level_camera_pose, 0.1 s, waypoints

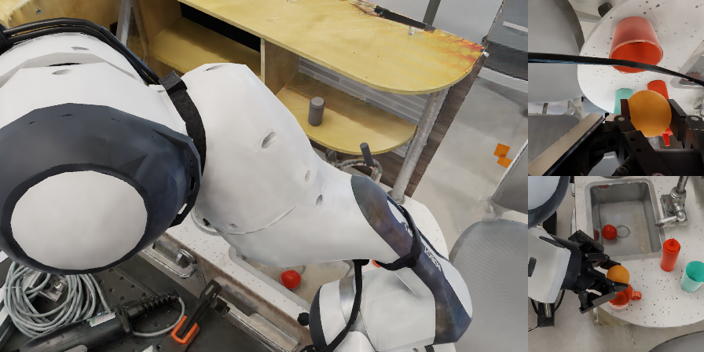R 223 793 277, 29 75 60, -89 -1 45, 39. Camera 896, 0 82 58, 100 0 0
R556698319529575560411499545039

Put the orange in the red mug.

R556699319529575560411499545000
